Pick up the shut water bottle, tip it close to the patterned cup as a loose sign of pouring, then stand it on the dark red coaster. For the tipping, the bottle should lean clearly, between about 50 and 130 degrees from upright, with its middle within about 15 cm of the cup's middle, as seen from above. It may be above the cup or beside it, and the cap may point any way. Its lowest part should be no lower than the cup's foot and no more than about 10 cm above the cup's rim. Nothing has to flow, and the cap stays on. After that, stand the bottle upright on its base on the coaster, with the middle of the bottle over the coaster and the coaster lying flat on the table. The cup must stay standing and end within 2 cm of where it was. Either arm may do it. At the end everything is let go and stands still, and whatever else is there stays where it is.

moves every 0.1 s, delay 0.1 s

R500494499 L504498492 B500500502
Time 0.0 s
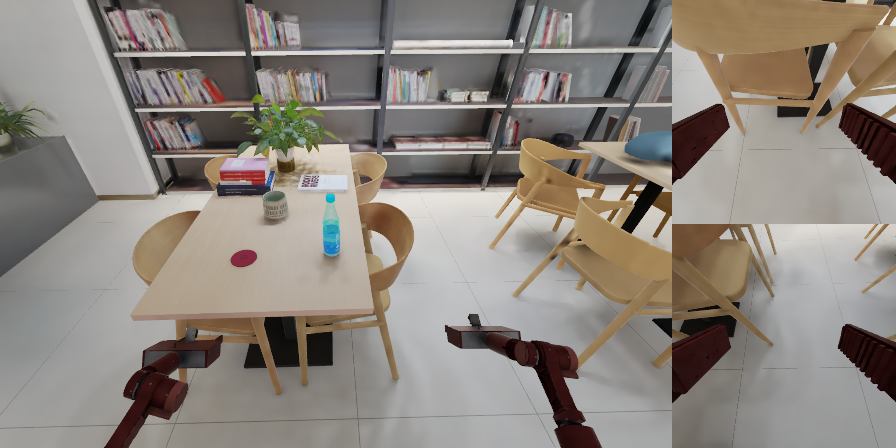C534 R599699393499571571600502500092e605655248 L399698385500564577600500501092e396656235 E500534

R501487499 L506493485
R501478497 L515488474501501500500
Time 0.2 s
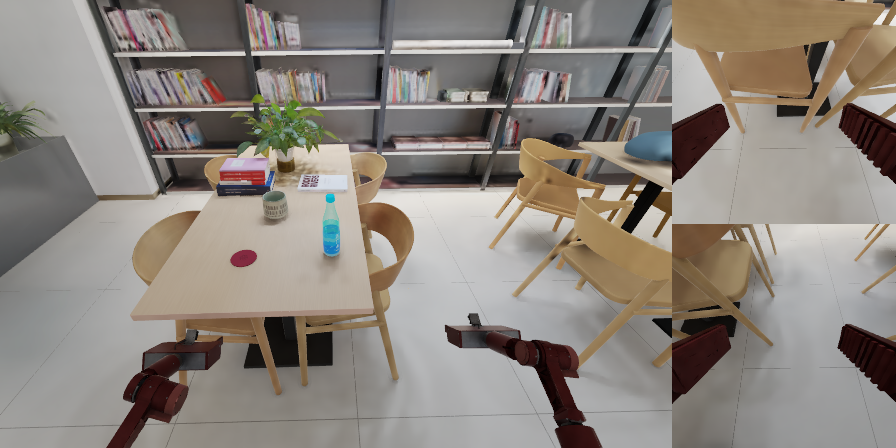C534 R598697393498571571600502501092e605655248 L400697382500564577600500501092e397657233 E500534

R501472495 L522483467
R501469495 L533477467502503500500
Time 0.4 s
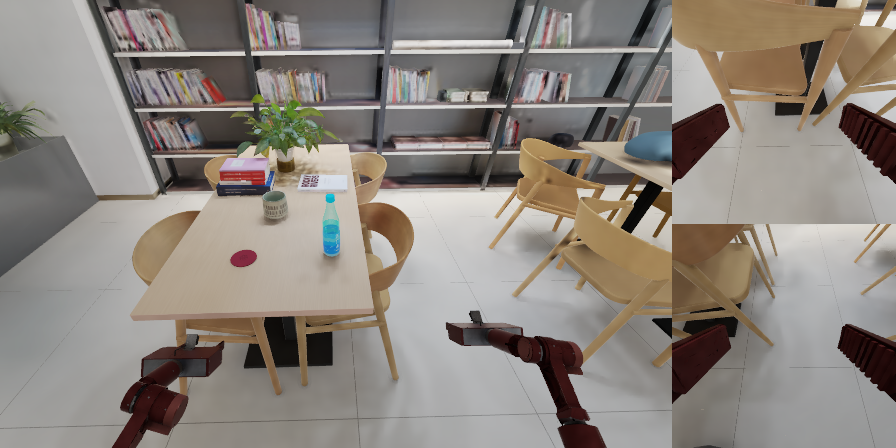C534 R598692392498571571600502501092e605655248 L404695376500564577600500500092e399657227 E500534

R501469495 L541469470503505500500
R501470495 L546465478504505500500
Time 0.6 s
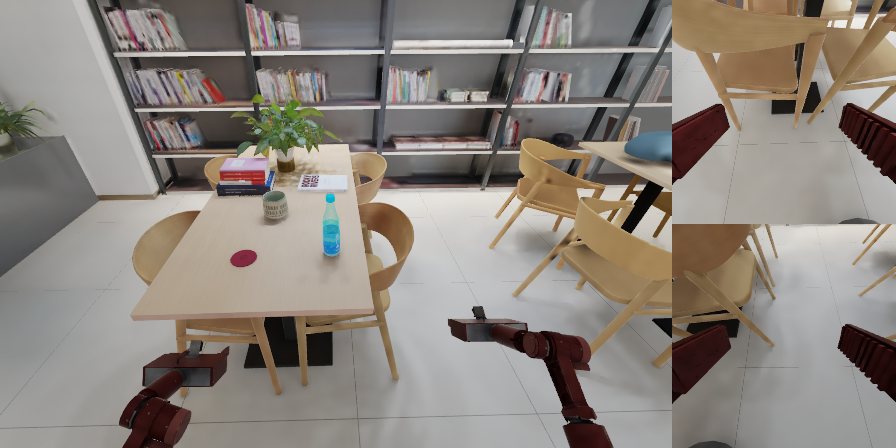C535 R598686391498571571600502501092e606655248 L412689370502562578600499498092e402656220 E500534

R501470495 L547464487505505500500
R502469495 L550460494505506500500
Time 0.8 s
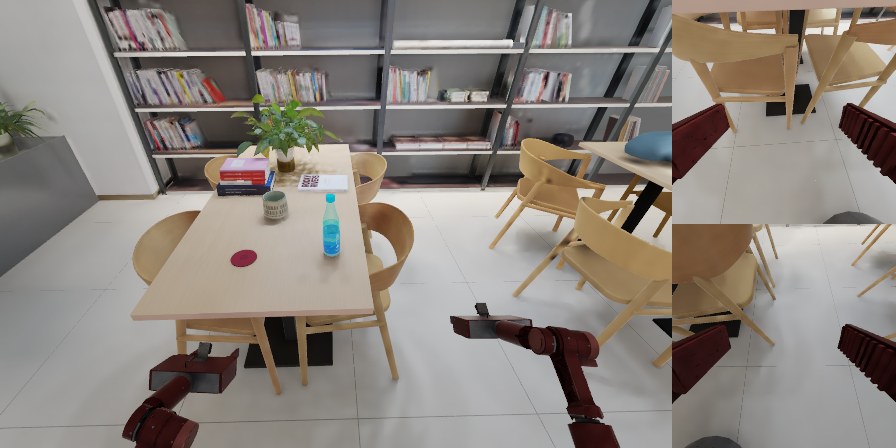C535 R598681389498571570600502501092e606655249 L422682365505560580600499494092e407655216 E500534

R502469495 L549460499505507500500e503500507
R501469495 L549459502505507499500e499501513
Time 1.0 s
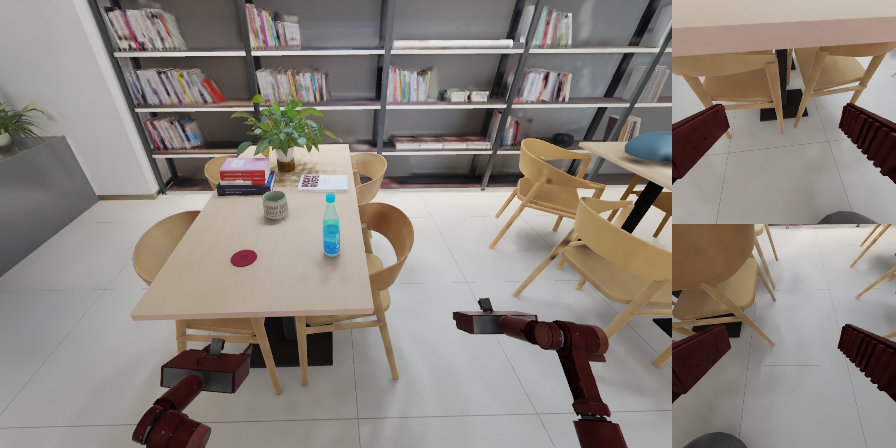C535 R598675388498571570600501501092e606655250 L434674364509557582599499489092e410655215 E500534

R501469496 L547459503505506500500
R501468496 L547458504506506500500
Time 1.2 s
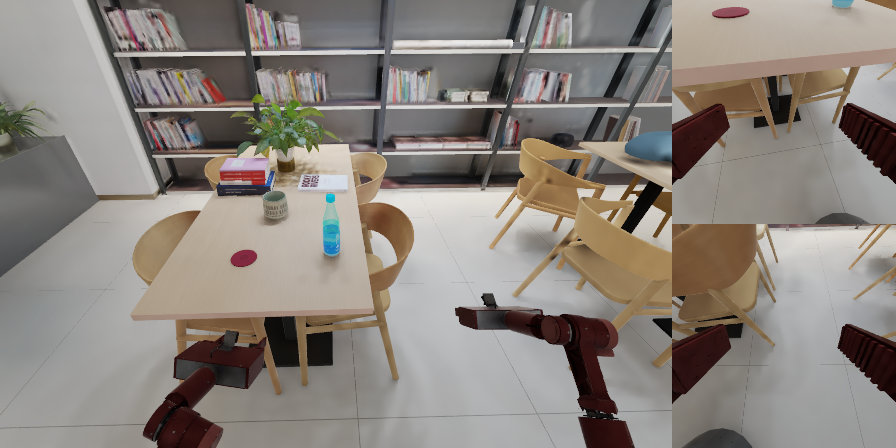C535 R598668386498571570600501501092e607654251 L444666365513554583599499484092e411655218 E500534

R501468495 L549457504506506499500e504502524
R501469495 L548457505505506499500e500502532
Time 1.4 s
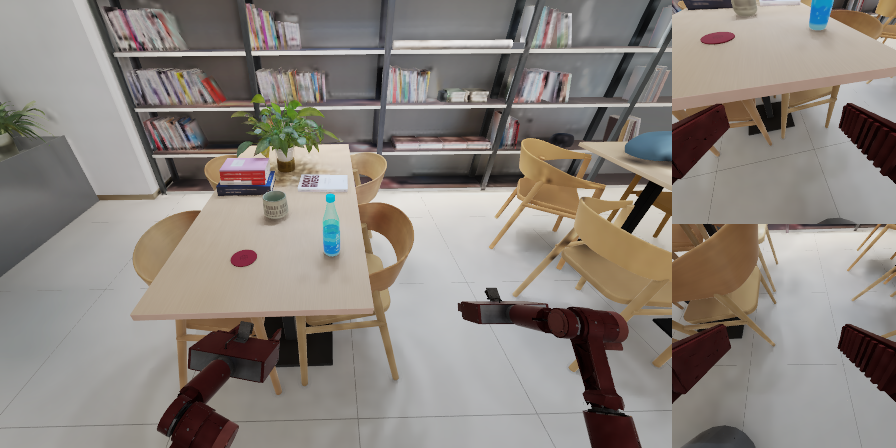C535 R598662385498571570600501501092e607654253 L455657365518550585598499480092e414656222 E500534

R501469495 L546457507505506500500
R501469495 L541462507504505500500
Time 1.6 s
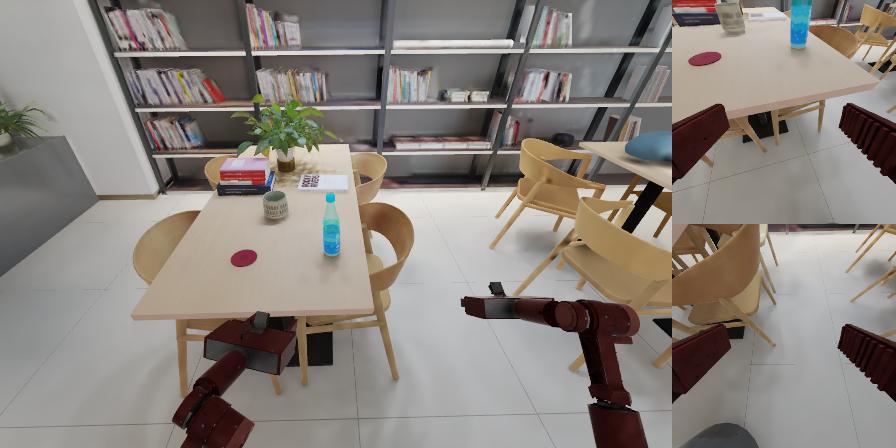C535 R598656384499571570600501501092e608653255 L465648366522547585597499476092e415656228 E500534

R502469495 L538464506504505499500e502499535
R501475497 L527474505503504499500e491499533
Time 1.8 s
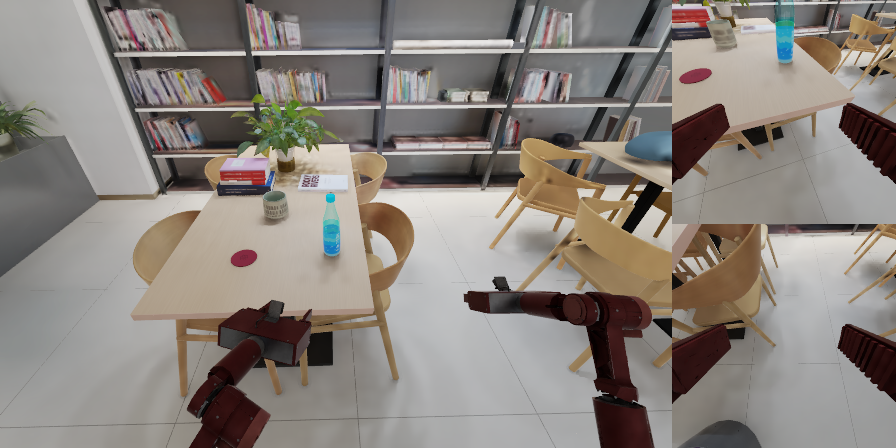C535 R598651383499571570600501501092e608652257 L472642367524545586596499473092e419655232 E500534

R501482498 L517482504502503501500
R501490499 L507491502
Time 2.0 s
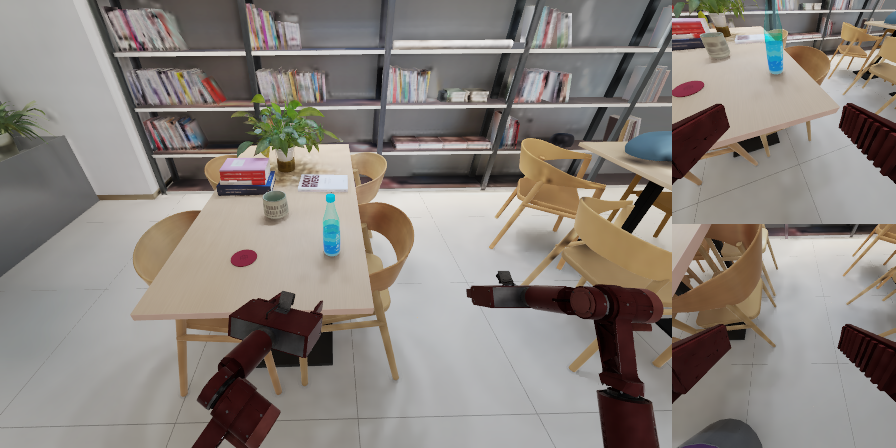C535 R598645382499571571600501501092e608651260 L479635368527543586595499470092e417655240 E500534

R501496500 L501496501e495500507
Le493500504
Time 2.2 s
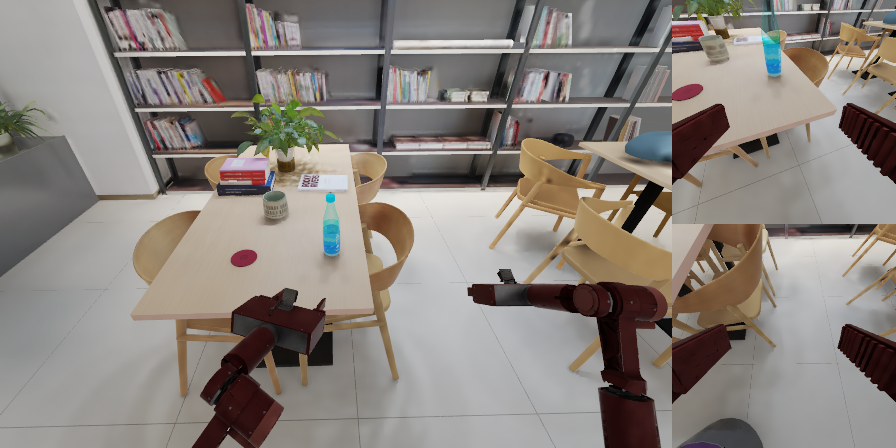C535 R599644382499571571600501501092e608651261 L481634369528542586595499470092e418655242 E500534

hold
hold
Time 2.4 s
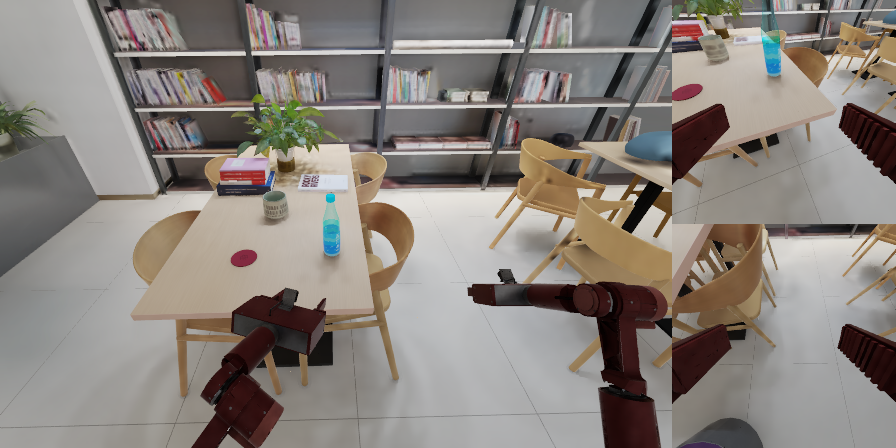C535 R599644382499571571600501500092e608651261 L481634369528543586595499469092e417655242 E500534

hold
hold
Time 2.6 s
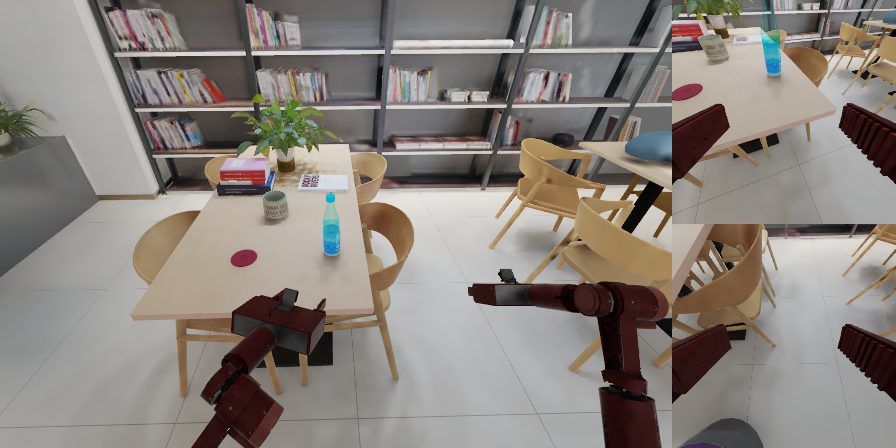C535 R599644382499571571600501500092e608651261 L481634369528543586595499469092e417655242 E500534

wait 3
B505499500
B510498500
B515498500
B518497500
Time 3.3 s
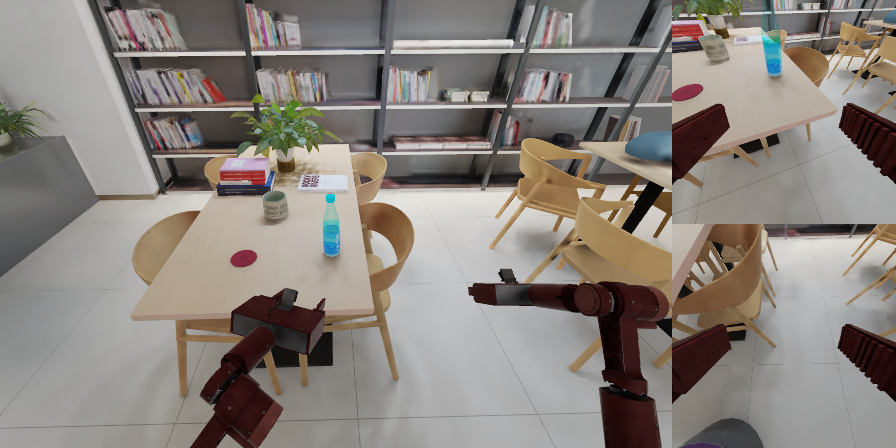C535 R599644382499571571600501500092e608651261 L480634369528543586595500469092e417655242 E500534

B519497500
B520497500
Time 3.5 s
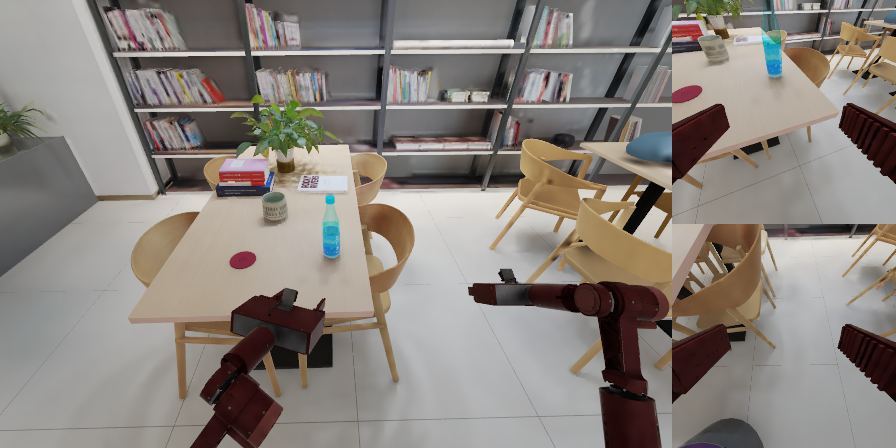C535 R599644382499571571600501500092e608651261 L480634369528543586595500469092e417655242 E500534

B520497500
B520497500
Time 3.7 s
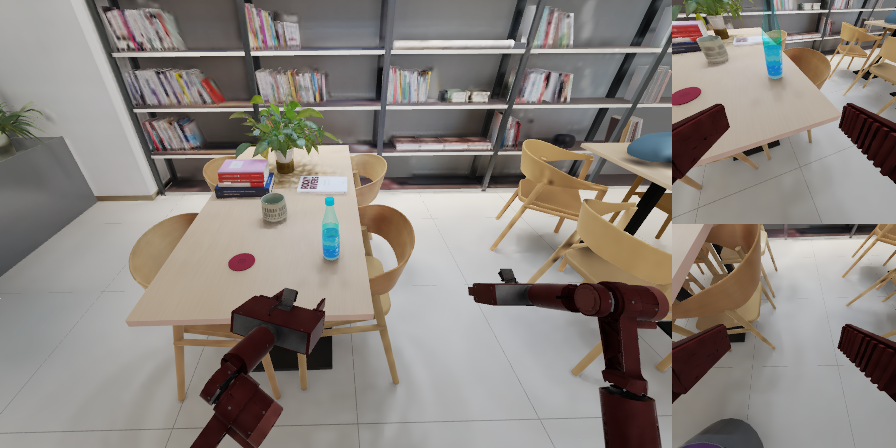C535 R599644382499571571600501500092e608651261 L480634369528543586595500469092e417655242 E500534

B520497500
B519496500
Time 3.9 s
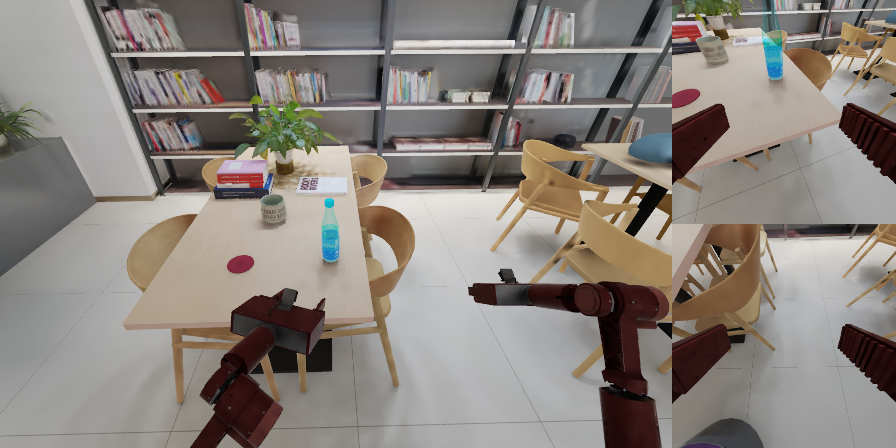C535 R599644382499571571600501500092e608651261 L480634369528543586595500469092e417655242 E500534

B519496500
B519496500
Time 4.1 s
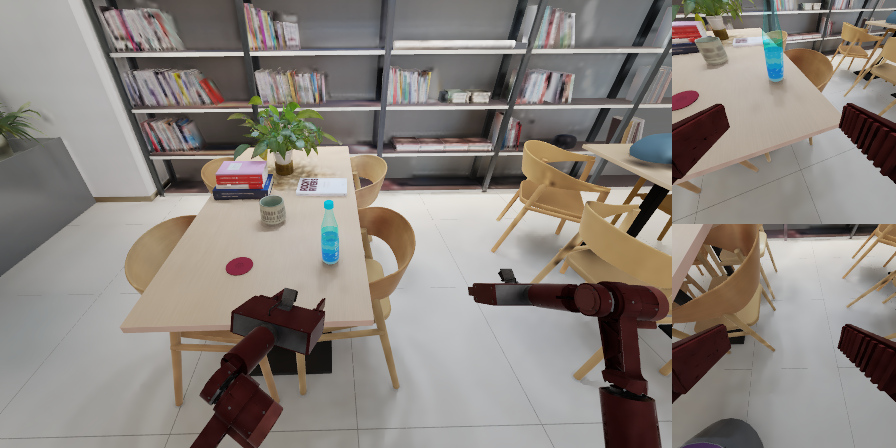C535 R599644382499571571600501500092e608651261 L480634369528543586595500469092e417655242 E500534

B519497500
B520497500
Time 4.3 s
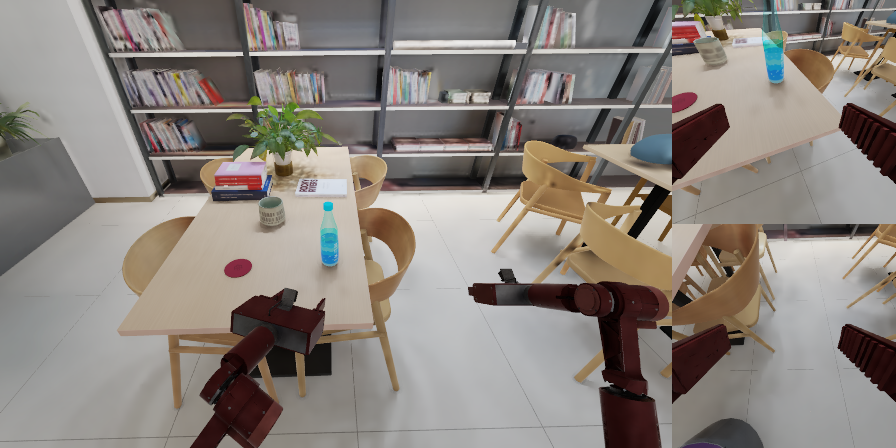C535 R599644382499571571600501500092e608651261 L480634369528543586595500469092e417655242 E500534

B520497500
B520497500
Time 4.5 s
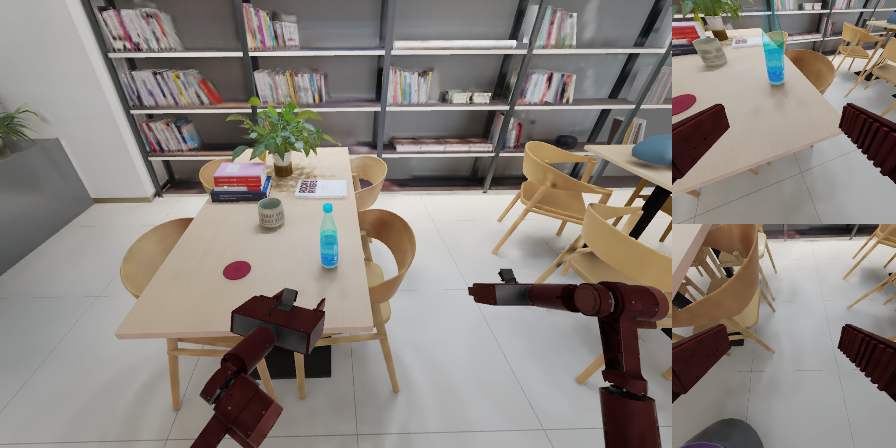C535 R599644382499571571600501500092e608651261 L480634369528543586595500469092e417655242 E500534

B520497500
B519497500
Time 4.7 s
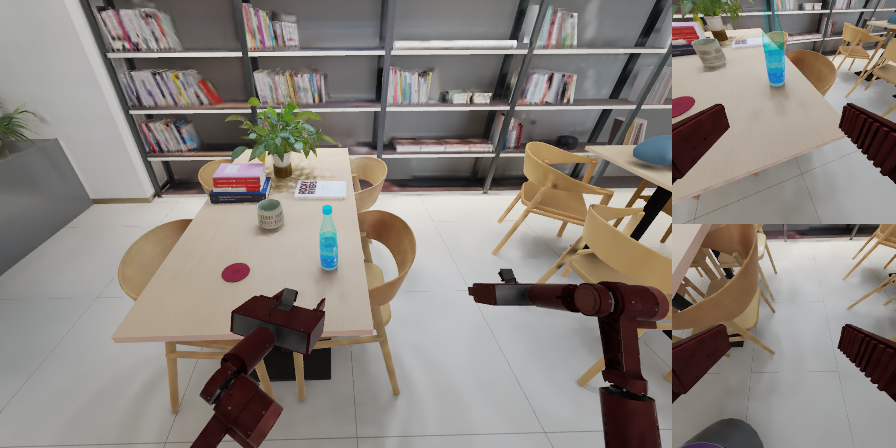C535 R599644382499571571600501500092e608651261 L480634369528543586595500469092e417655242 E500534

B519496500
B519496500
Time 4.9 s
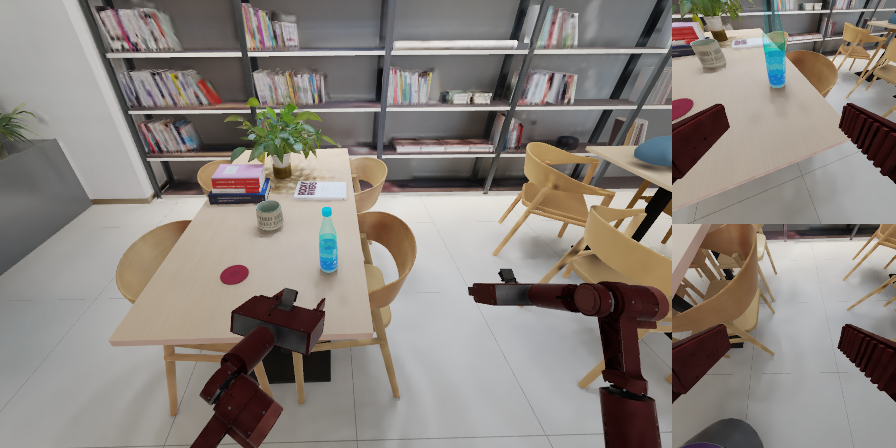C535 R599644382499571571600501500092e608651261 L480634369528543586595500469092e417655242 E500534

B520496500
B520497500
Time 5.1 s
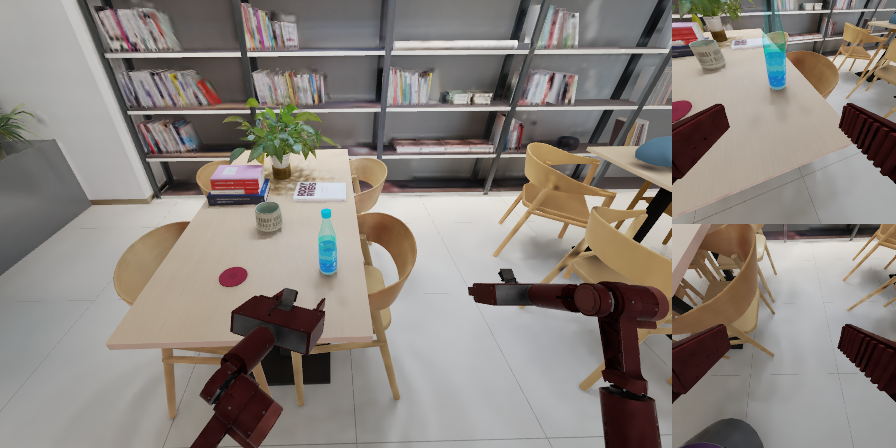C535 R599644382499571571600501500092e608651261 L480634369528543586595500469092e417655242 E500534

B520497500
B520497500
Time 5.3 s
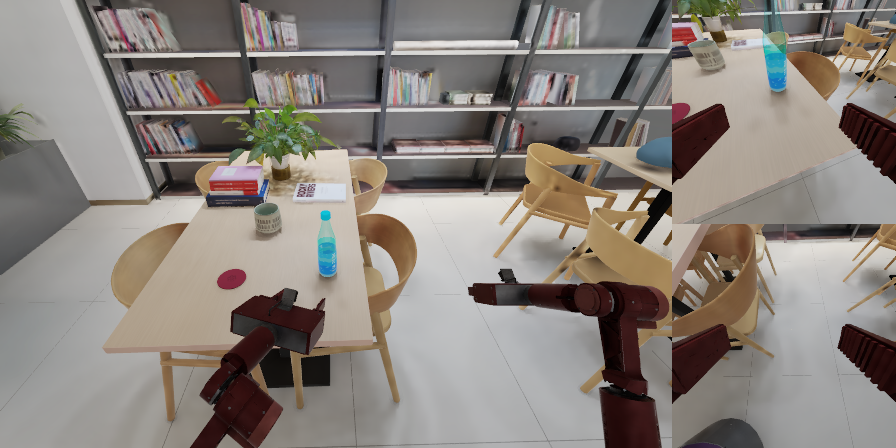C535 R599644382499571571600501500092e608651261 L480634369528543586595500469092e417655242 E500534

B519497500
B519496500
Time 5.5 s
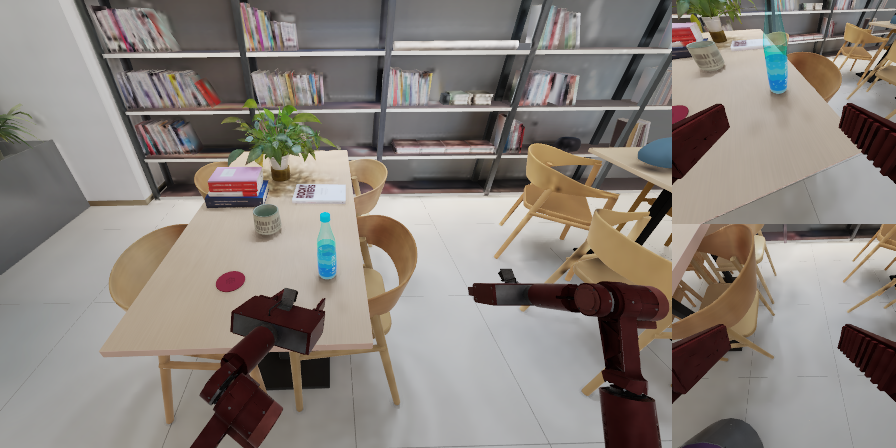C535 R599644382499571571600501500092e608651261 L480634369528543586595500469092e417655242 E500534

B519496500
B520496500
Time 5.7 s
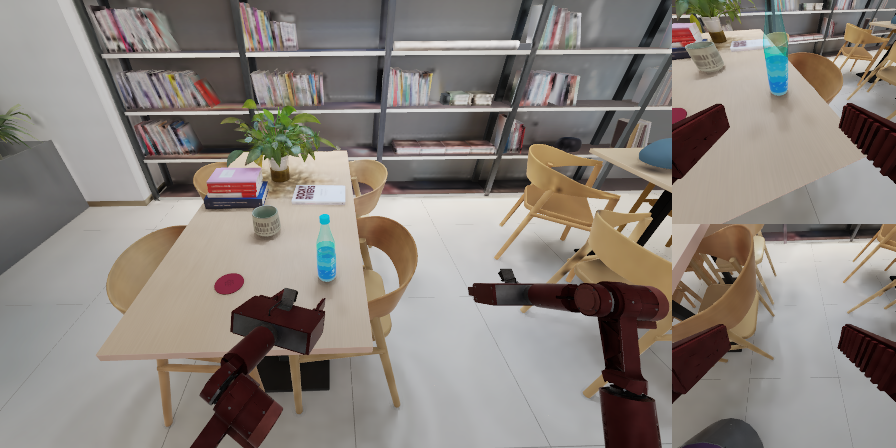C535 R599644382499571571600501500092e608651261 L480634369528543586595500469092e417655242 E500534

B520497500
B520497500
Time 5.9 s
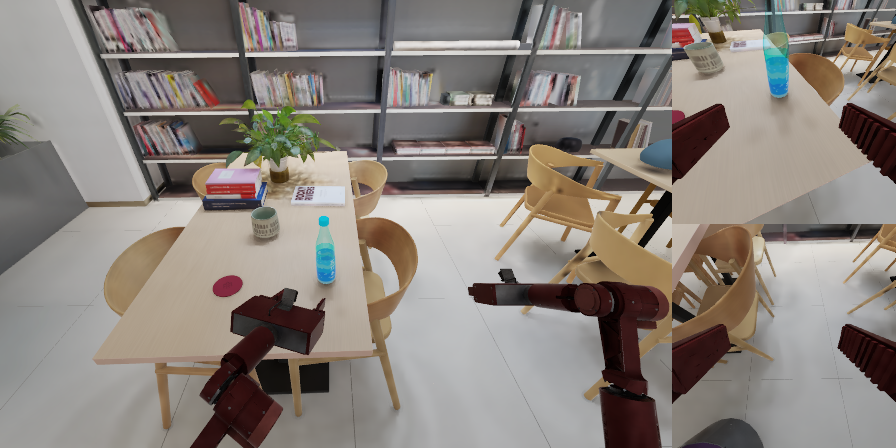C535 R599644382499571571600501500092e608651261 L480634369528543586595500469092e417655242 E500534

B520497500
B520497500
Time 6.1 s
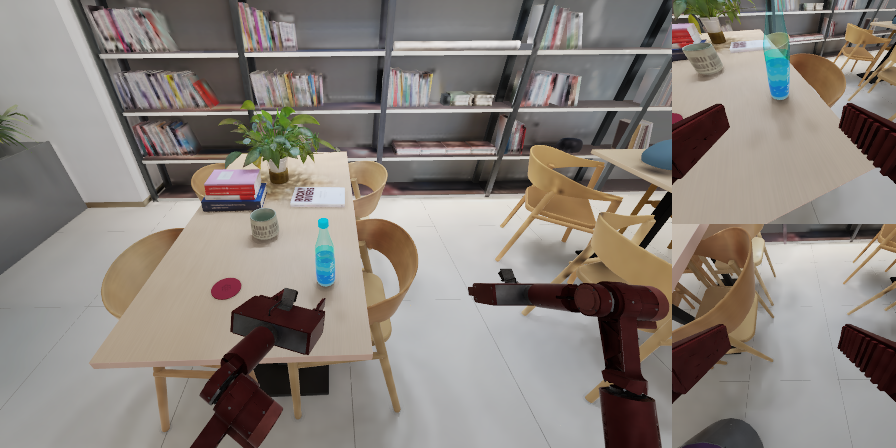C535 R599644382499571571600501500092e608651261 L480634369528543586595500469092e417655242 E500534

B519497500
B519497500
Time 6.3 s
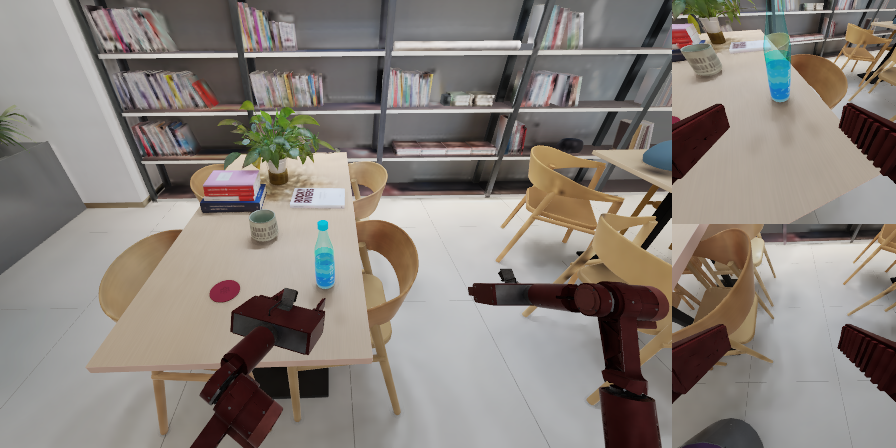C535 R599644382499571571600501500092e608651261 L480634369528543586595500469092e417655242 E500534

B519496500
B519496500
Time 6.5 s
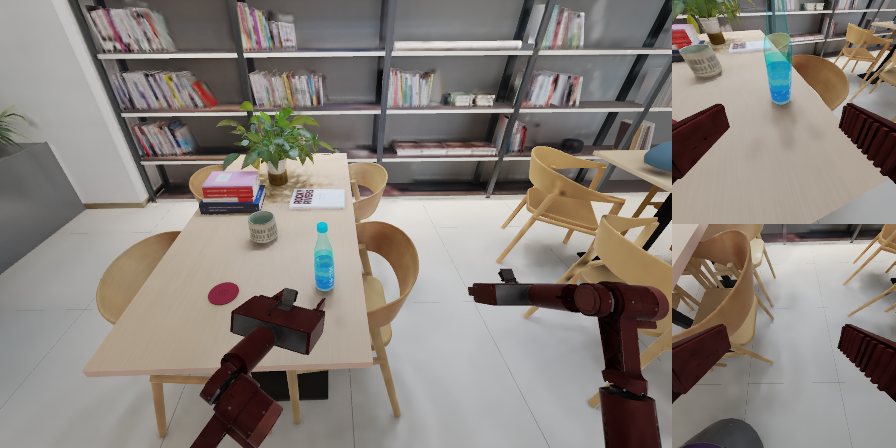C535 R599644382499571571600501500092e608651261 L480634369528543586595500469092e417655242 E500534

B520496500
B520497500
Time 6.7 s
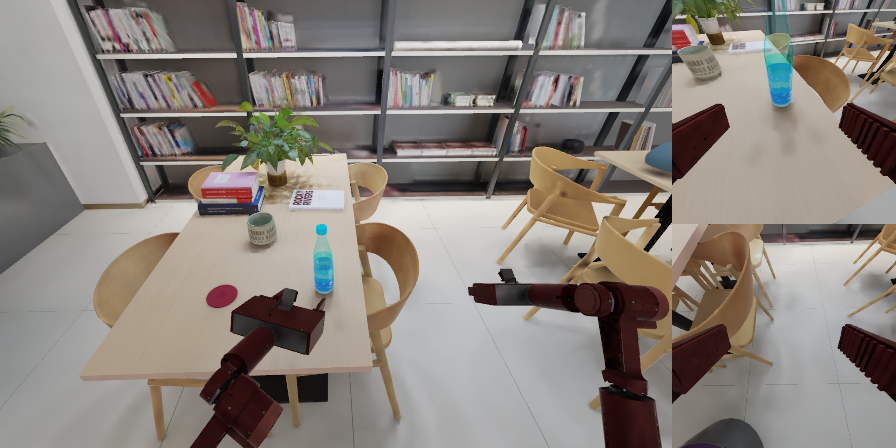C535 R599644382499571571600501500092e608651261 L480634369528543586595500469092e417655242 E500534

B520497500
B520497500
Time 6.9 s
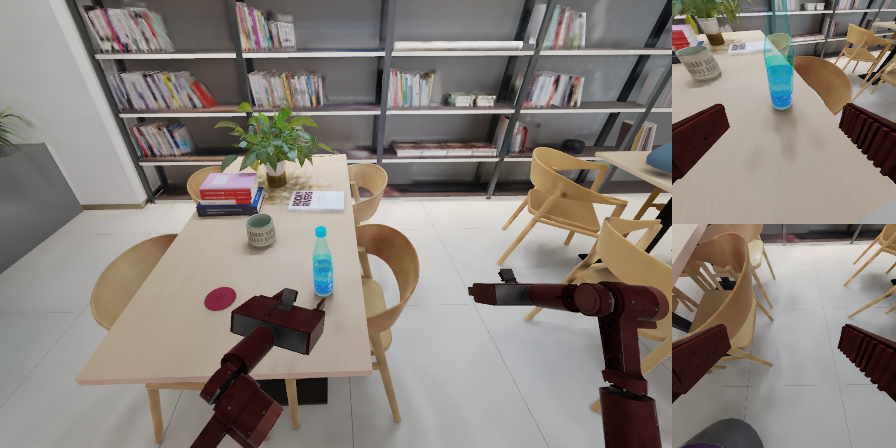C535 R599644382499571571600501500092e608651261 L480634369528543586595500469092e417655242 E500534

B520497500
B520496500
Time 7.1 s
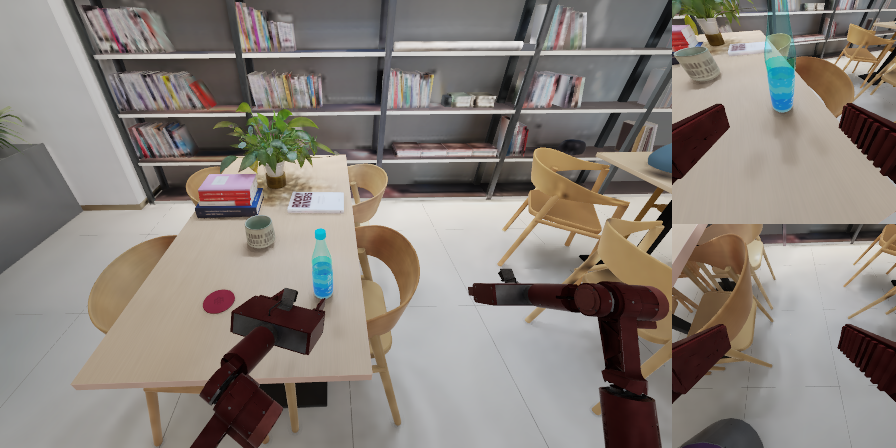C535 R599644382499571571600501500092e608651261 L480634369528543586595500469092e417655242 E500534

B519496500
B519496500
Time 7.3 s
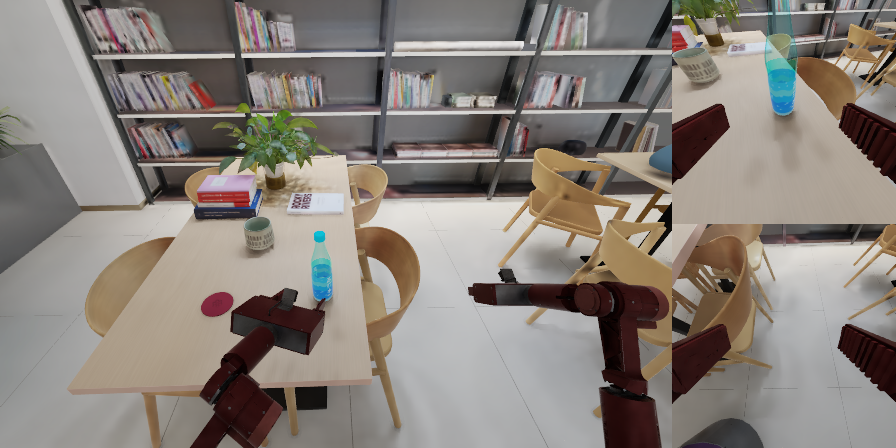C535 R599644382499571571600501500092e608651261 L480634369528543586595500469092e417655242 E500534

B519497500
B519497500
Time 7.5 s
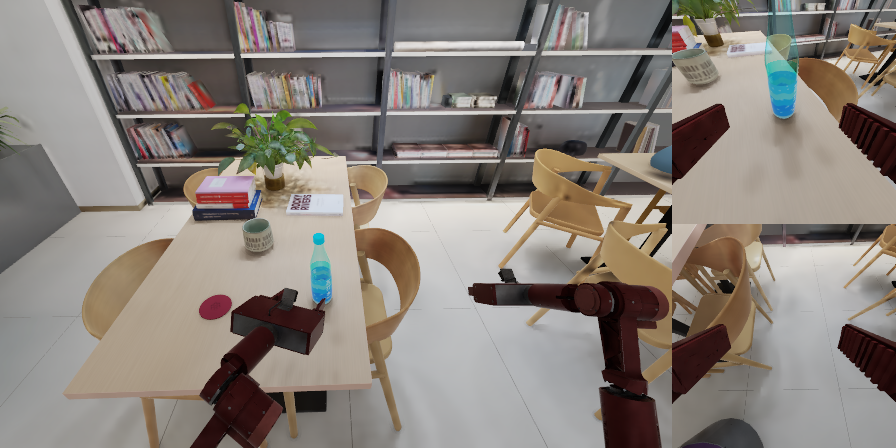C535 R599644382499571571600501500092e608651261 L480634369528543586595500469092e417655242 E500534

B520497500
B520497500
